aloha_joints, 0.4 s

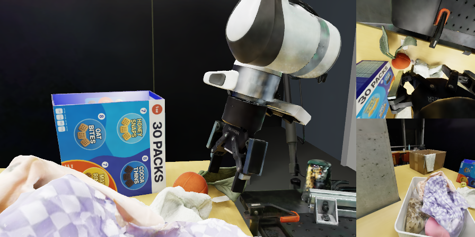R joints -25 7 15 -155 59 176 -87, 413 -123 97, 26 6 -96, -31 95 -3, 88. Camera 538 471 357, -6 -97 -22, -100 6 0
[-0.428, 0.125, 0.255, -2.709, 1.033, 3.063, -1.510, 1.00]

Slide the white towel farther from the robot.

[-0.369, 0.326, 0.355, -2.547, 1.778, 3.230, -1.871, 1.00]
